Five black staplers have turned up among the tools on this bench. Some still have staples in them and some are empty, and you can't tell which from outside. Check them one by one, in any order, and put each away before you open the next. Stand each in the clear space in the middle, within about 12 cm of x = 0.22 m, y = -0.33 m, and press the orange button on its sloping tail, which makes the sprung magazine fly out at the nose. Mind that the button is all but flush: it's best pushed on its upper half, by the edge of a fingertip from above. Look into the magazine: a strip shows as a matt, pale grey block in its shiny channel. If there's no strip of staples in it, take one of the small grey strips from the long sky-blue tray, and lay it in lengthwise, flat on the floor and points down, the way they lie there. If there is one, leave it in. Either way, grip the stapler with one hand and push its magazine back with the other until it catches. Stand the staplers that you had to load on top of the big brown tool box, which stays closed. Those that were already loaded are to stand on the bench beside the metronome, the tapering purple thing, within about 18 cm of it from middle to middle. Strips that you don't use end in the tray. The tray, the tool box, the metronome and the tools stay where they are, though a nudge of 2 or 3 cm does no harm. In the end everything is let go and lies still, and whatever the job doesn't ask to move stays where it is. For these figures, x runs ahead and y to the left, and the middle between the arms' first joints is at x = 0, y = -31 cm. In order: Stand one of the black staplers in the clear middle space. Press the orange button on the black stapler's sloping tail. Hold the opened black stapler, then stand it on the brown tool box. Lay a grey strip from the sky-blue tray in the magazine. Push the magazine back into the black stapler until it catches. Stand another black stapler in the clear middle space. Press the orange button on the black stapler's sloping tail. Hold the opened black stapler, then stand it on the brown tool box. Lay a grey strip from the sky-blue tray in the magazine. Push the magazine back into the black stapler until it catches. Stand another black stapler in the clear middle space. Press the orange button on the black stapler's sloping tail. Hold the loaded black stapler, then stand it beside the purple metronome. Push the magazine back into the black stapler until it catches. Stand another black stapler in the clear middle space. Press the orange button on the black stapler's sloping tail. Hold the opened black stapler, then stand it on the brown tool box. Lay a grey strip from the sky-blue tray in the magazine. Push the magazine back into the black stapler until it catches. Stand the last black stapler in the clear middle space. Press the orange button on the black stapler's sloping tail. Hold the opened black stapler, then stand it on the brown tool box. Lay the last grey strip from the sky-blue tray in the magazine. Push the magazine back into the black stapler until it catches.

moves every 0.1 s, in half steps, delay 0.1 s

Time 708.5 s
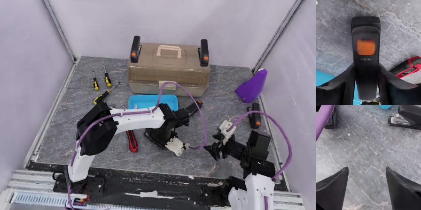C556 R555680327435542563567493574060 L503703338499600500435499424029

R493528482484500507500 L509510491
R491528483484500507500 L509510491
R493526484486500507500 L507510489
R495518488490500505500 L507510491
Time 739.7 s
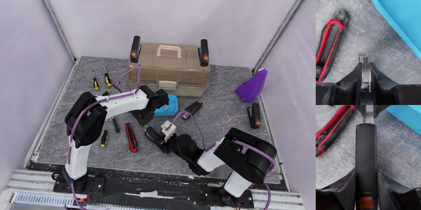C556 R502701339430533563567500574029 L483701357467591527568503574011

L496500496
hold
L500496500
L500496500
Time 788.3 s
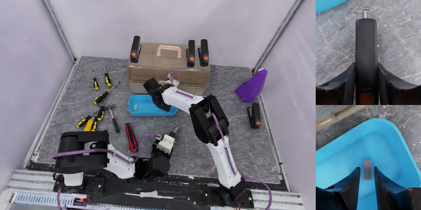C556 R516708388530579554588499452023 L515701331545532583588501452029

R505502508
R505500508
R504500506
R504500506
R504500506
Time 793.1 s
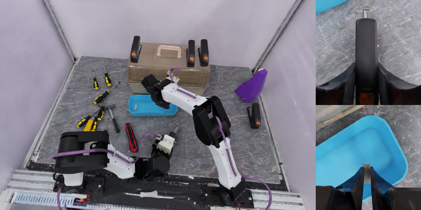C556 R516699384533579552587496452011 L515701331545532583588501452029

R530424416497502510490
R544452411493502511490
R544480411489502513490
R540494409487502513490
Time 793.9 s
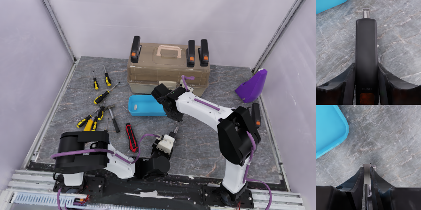C556 R528691361533583546587493451011 L515701331545532583588501452029

R495520460497500516490
R493518462497500514490
R484504477501500516490
R479502487503500516490
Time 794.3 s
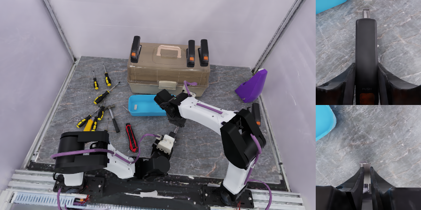C556 R530695356532584543587492450011 L515701331545532583588501452029

R479502491503500516490
R479506491503500514490
R481508489501498512490
R479510489501498512490
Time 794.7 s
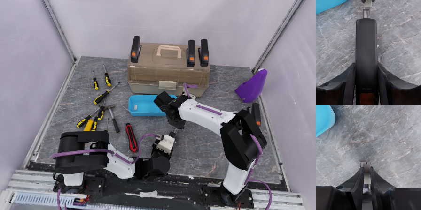C556 R530696355531584544586494450011 L515701331545532583588501452029

R481512489501498512490
R483510489501500512490
R483506491501500512490
R483500493501500510490
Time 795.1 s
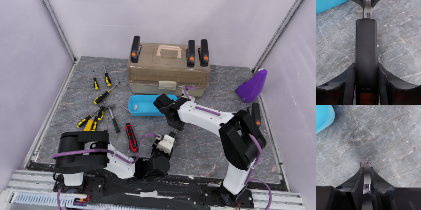C556 R529698354531584544587495450011 L515701331545532583588501452029

R484498495501500510490
R485498493499498510490
R488498495499498510490
R490498495499498508490
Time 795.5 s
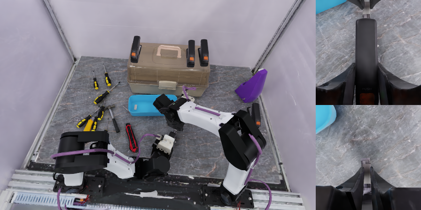C556 R528699354529585544587496450011 L515701331545532583588501452029

R492496495500500506490
R494494498
R496494500
hold
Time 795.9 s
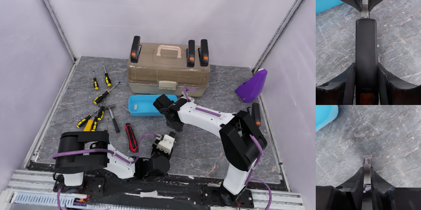C556 R527698353527586544587498450011 L515701331545532583588501452029

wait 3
R504506498
R504510498498500498490
R504514498496500496490
R502514500
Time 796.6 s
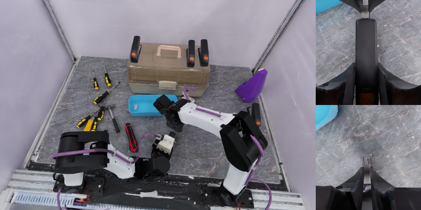C556 R527699353527586544587499450011 L515701331545532583588501452029

R502512500
R502512500
R502512500
R502512500
R502512500
R502512500
R502512500
R502510500
R502504502
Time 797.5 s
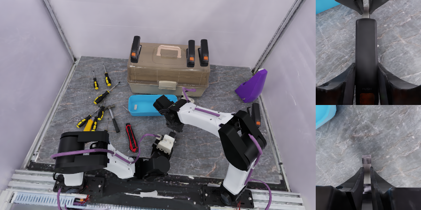C556 R527700353527586543587497450011 L515701331545532583588501452029

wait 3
R500502500498498498490
R500504498
R500508498
R500508498496500496490
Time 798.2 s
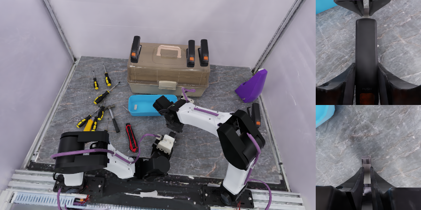C556 R527701353528586543587496450011 L515701331545532583588501452029

R502506500
R502504500
hold
hold
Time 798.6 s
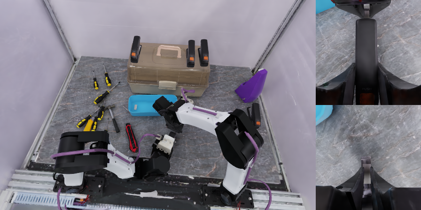C556 R528702353529586542587495450011 L515701331545532583588501452029

R500498500500498498514
R500498500500498498512
R500498500500500498511
hold
R502474506
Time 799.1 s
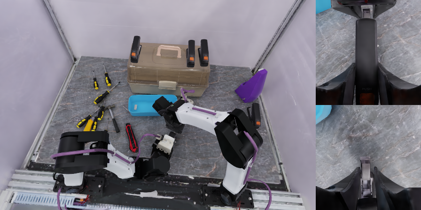C556 R528703352529586541587494450022 L515701331545532583588501452029

R505454508
R507438516
R513432517
R517446513
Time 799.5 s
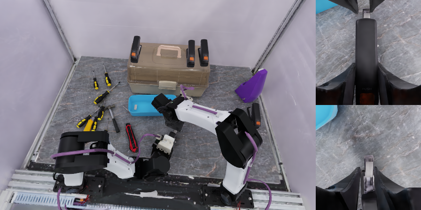C556 R527698354529586541587495450022 L515701331545532583588501452029

R516462503
R512474495
R508478495
R504478498
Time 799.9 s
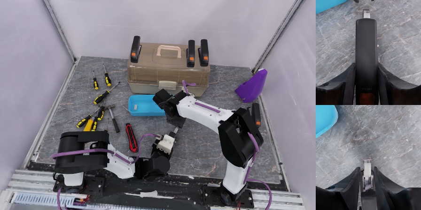C556 R528695355531586540586493450022 L515701331545532583588501452029

R502476500504498504500
R502478500
R502486500
hold
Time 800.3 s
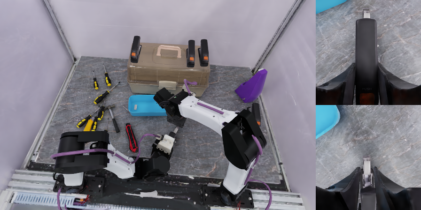C556 R528692355529586542587495450022 L515701331545532583588501452029

R502506500
R502508498
R502508498
R500508498
R500508498
R500508498
R502508498
R502508498
R502506498
R504512504486500507478
R507518508473500516478
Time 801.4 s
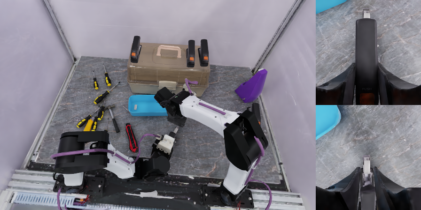C556 R529692355528586542587496451018 L515701331545532583588501452029

R509522513461500523486
R503516516456498529500
R493510515454494533500
R491508509452492535500
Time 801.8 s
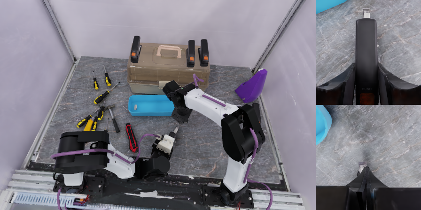C556 R532696358521594525585495448000 L515701331545532583588501452029

R490510505450492535500
R492512499448492536500
R490520495452492535500
R489526489454492533500
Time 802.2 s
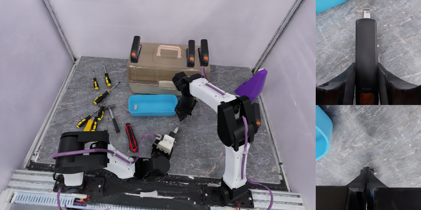C556 R533699362506600504586497449000 L515701331545532583588501452029

R483530481468492524500
R478528475479494517500
R474514470491496511500
R474504468495496508500
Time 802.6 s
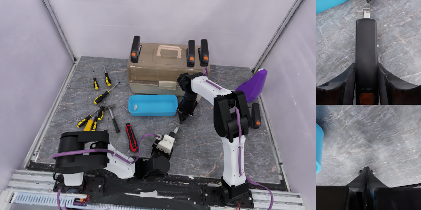C556 R534705361496599488586497450000 L515701331545532583588501452029

R467500462498496506500
R461490463502498506500
R459484459506500506500
R457478461507502508500
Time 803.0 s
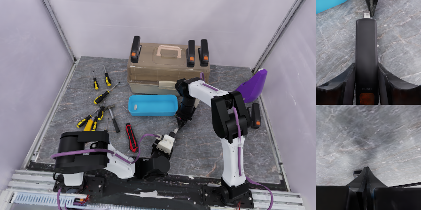C556 R532709354497599483588495453000 L515701331545532583588501452029

R457476461507504508500
R457478463507504508500
R461480463504506506500
R464480466504506506500
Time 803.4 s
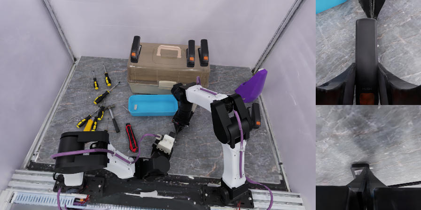C556 R528709348497599485588496454000 L515701331545532583588501452029

R466480468505506508500
R468482468505506508500
R472480476503504508500
R475480482500504506500
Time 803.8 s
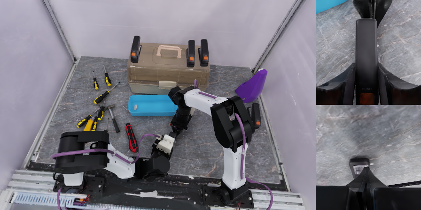C556 R526709345497599487588497453000 L515701331545532583588501452029

R475480482498502506500
R475480482496502506500
R475480482497502508500
R475480480497502508500
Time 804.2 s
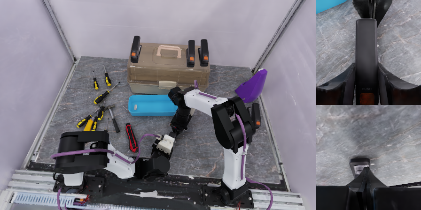C556 R526709345497599488588497452000 L515701331545532583588501452029

R484480501497502508500
R497480520495500508500
R509454538492500507500
R518432555494500506500
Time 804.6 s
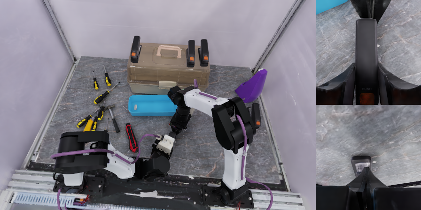C556 R525706345496599489587498451000 L515701331545532584588502452029

R526430554
R541442539496498496500
R541474515491496491500
R534498506491496491500
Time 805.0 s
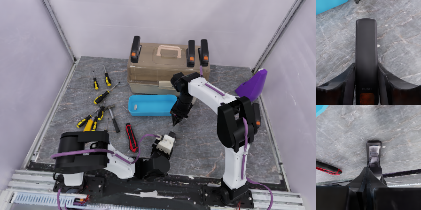C556 R524693353489599491586505450000 L515701331545532584588502452029

R529512508493496490500
R527518512495496492500
R523518518498498494500
R521516521500498494500
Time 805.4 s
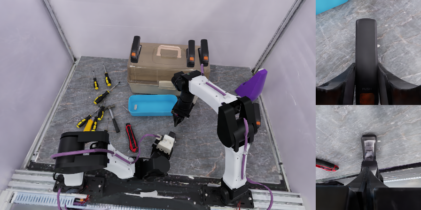C556 R525692351491599487587501451000 L515701331545532584588502452029

R519514521
R515508515
R509504507
R506500504
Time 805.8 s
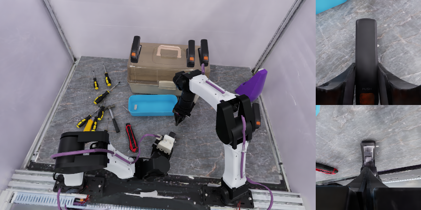C556 R527694353492599486587500451000 L515701331545532583588501452029

R504500502
hold
hold
hold
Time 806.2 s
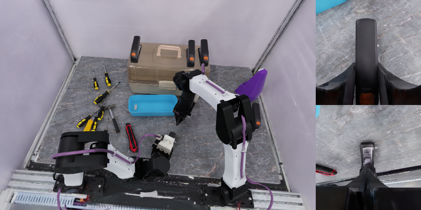C556 R528694353493599486587499452000 L515701331545532583588501452029

hold
R512500499
R524500498
R536500498 L498472502
R542500493 L498444502
R531498488 L491420517500496500490
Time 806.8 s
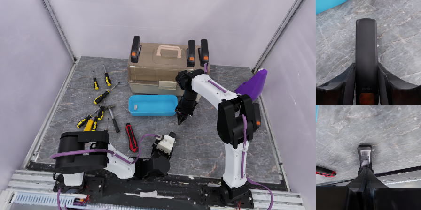C556 R531694354493599486587499450000 L515701330546532583587502451029

R515494491 L486400531500492498490
R504488494506496502500 L485392545502488498490
R500488494506496504500 L488420537502488500490
R500488494506498502500 L483430539502488504490
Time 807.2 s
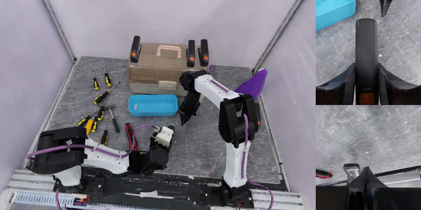C556 R534695354494599484587497451000 L513689334544532584589499454029

R500490494506498502500 L477434546502488506490
R500490496 L472422558502486504490
R498494500 L479420550504488500490
R498500502 L481414547504488498490
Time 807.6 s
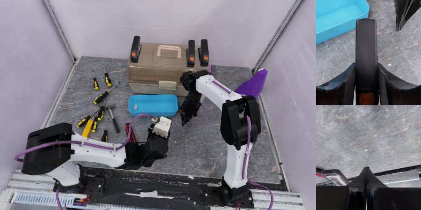C556 R534693353493599486587499451000 L509682341538533586591501460029

R498504502 L481416545502490502490
R500506500 L476410554502488502490
R500504500 L477420548504490502490
L475418546504490502490
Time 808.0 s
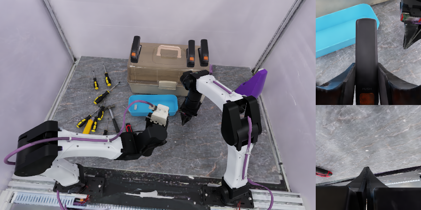C556 R534693353493599487587500451000 L507673348533534588594500465029

L475418546504490502490
L472408554504488502490
L477414546504490500490
L475410544504490500490
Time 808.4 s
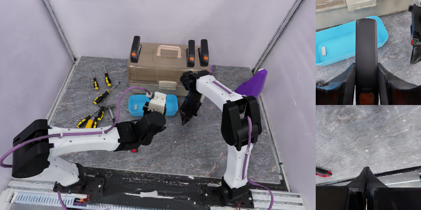C556 R534693353493599487587500451000 L503665355528534590595501470029

L473410544504490500490
L467404552504488502490
L471416544504488500490
L471416542504488500490
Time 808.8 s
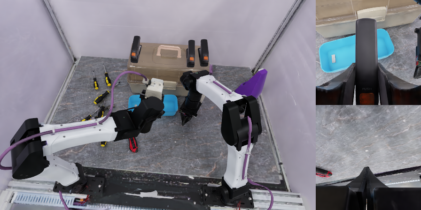C556 R534693353493599487587500451000 L500655363523534591597500476029

L471420542502490502490
L467412550502488504490
L473426544504490504490
L475434546502490504490
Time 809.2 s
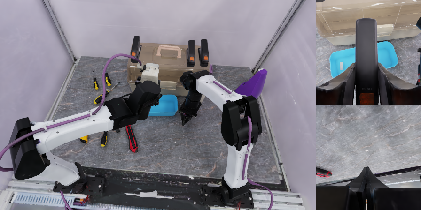C556 R534693353493599487587500451000 L496644370518532593598498482029

L475442546501490508490
L472432558499488508490
L477440546500490504490
L477446552502492504490
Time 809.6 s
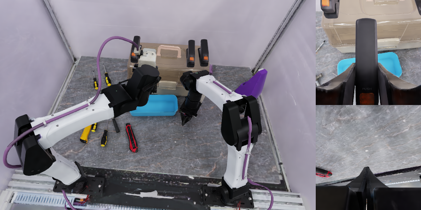C556 R534694353493599487587500451000 L493636378512532594599499488029

L480456557500494506490
L483458567500494506490
L485466581500494504490
L492474583
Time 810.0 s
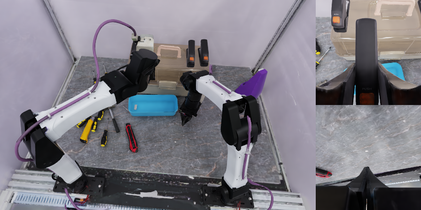C556 R534694353493599487587500451000 L491631387508533594600499492029

L496480566
L501488570
L505490572
L506482562506502500490
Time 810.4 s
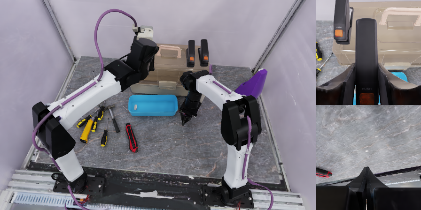C556 R534694353493599487587500451000 L490632398506535593600501493029

L505482570508500499490
L505482576508500499490
L507470568510502497490
L505480574510500497490
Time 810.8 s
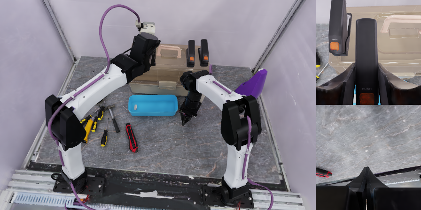C556 R534694353493599487587499451000 L491636409505537593600502494029

L503490574510502497490
L506482562512502497490
L504496556512502497490
L503498546512502495490
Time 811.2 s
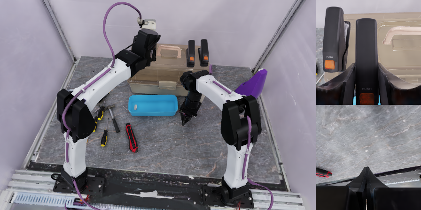C556 R534694353493599487587499451000 L491641418505538592600503494029

L507492544514502493490
L507490540514500495490
L504496536514500495490
L504494530512500497490
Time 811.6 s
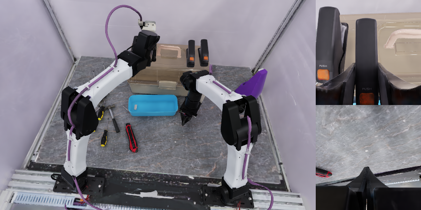C556 R534694353493599487587499451000 L491645422506538592600502493029

L502490526512500495490
L499494522512498497490
L499500522510498497490
L499506520508498499490
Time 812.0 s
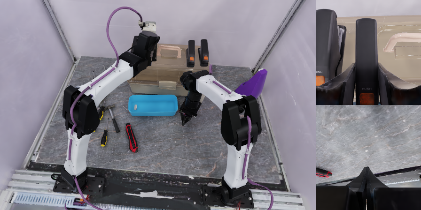C556 R534694353493599487587499451000 L492646425507536593600501493029

L497506520508498499490
L495506518508500499490
L495506516506500502490
L495504512
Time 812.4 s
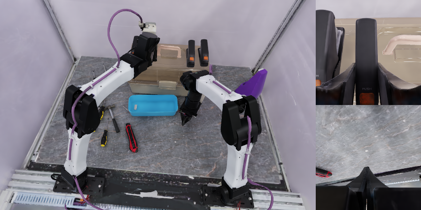C556 R534694353493599487587499451000 L493647426507534594600500493029

L495502510
L495504508
L495502508
L495502508
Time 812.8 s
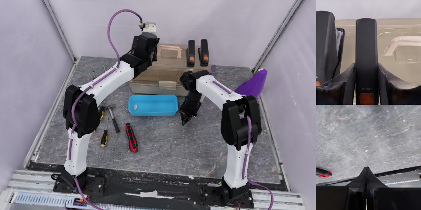C556 R534694353493599487587499451000 L492647426507534594600500492029

L495502508
L496502506
L498502504
hold
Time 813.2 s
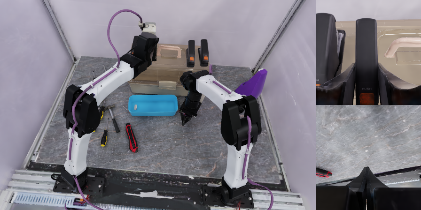C556 R534694353493599487587499451000 L492647427507533594600501492029

hold
hold
hold
R500500500500500500540 L498502498500498500518
R500500500500500500540 L498502498500498500518
